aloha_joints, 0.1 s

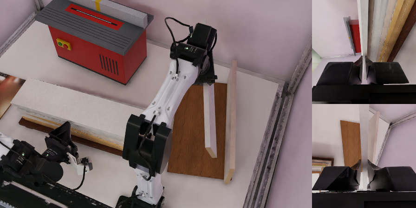R joints -7 90 93 -55 3 -25, 381 -373 247, 60 -12 -79, 21 -93 30, 15. L joints -96 98 46 5 -79 43, 140 -3 150, 96 -23 -14, -14 1 -99, 4. Camera -309 -439 1073, 55 18 -82, 31 -95 0
[-1.670, 1.706, 0.805, 0.082, -1.374, 0.749, 0.05, -0.124, 1.573, 1.625, -0.967, 0.044, -0.443, 0.19]

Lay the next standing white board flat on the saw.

[-1.670, 1.706, 0.805, 0.082, -1.374, 0.749, 0.06, -0.006, 1.441, 1.675, -0.889, 0.218, -0.419, 0.00]
